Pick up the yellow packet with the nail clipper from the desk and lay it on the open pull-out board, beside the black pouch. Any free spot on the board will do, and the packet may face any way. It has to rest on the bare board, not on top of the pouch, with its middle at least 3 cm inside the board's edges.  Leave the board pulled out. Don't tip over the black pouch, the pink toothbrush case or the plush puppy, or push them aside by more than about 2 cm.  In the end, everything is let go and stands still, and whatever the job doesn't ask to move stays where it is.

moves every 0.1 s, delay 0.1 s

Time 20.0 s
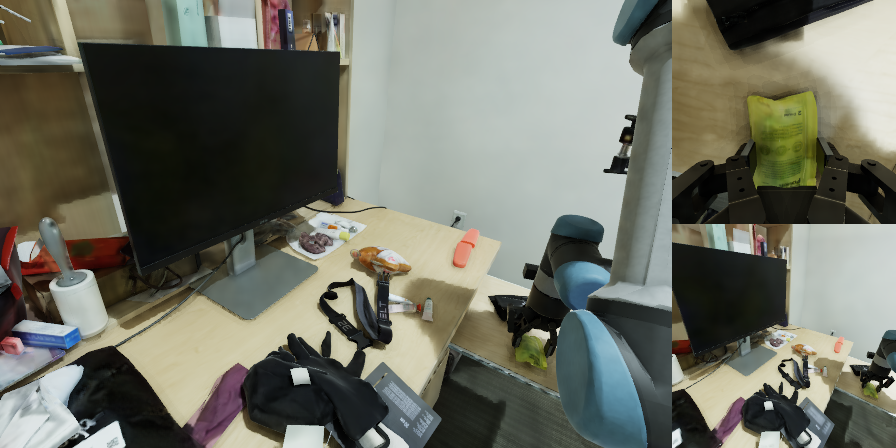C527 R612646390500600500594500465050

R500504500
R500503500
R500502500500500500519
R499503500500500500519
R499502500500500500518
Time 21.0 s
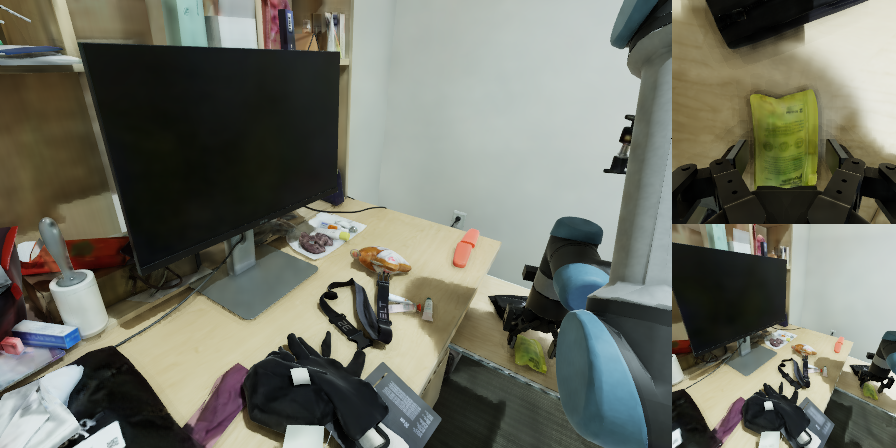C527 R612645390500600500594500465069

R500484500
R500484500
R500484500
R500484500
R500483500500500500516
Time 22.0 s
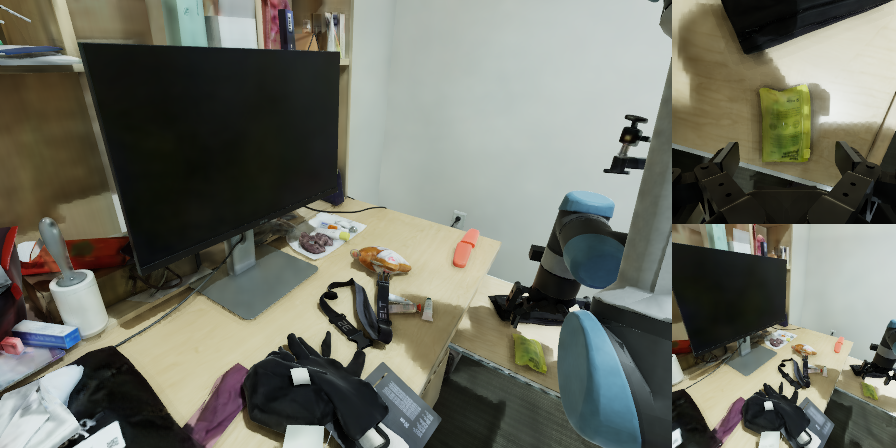C527 R612632390500600500594500465085

hold
hold
hold
hold
hold
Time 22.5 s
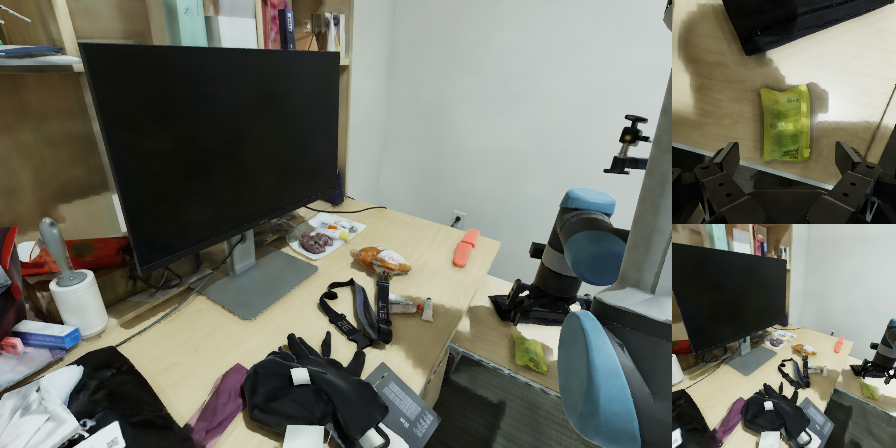C527 R612632390500600500594500465085

hold
hold
hold
hold
hold
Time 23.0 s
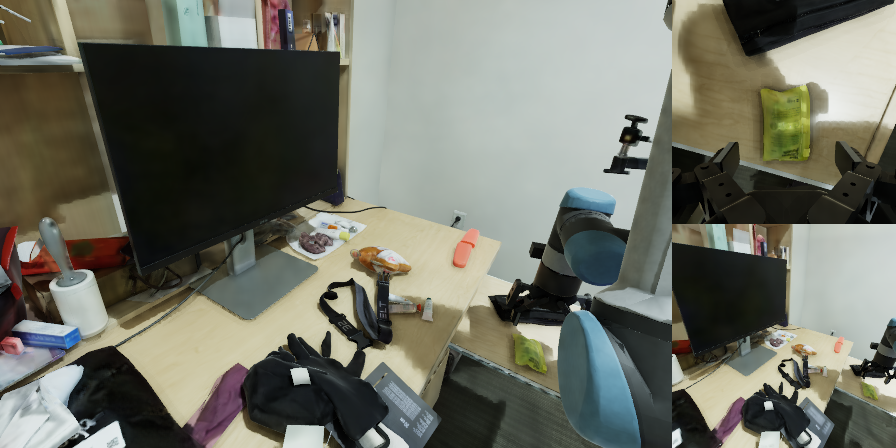C527 R612632390500600500594500465085

hold
hold
hold
hold
hold
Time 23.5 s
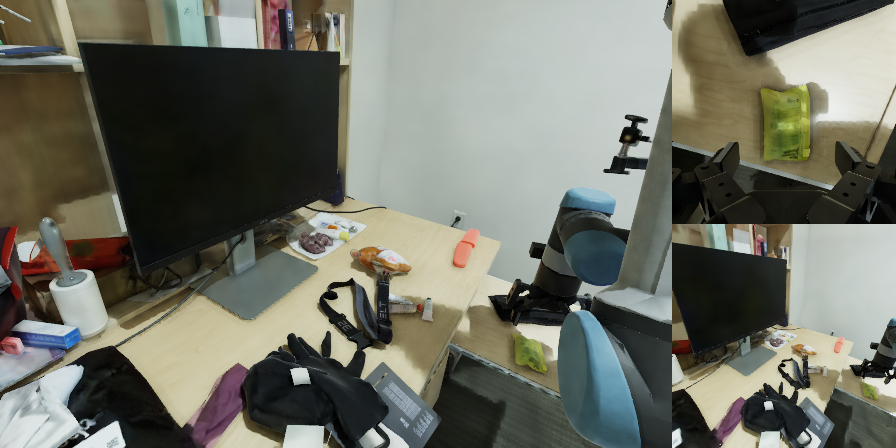C527 R612632390500600500594500465085

done
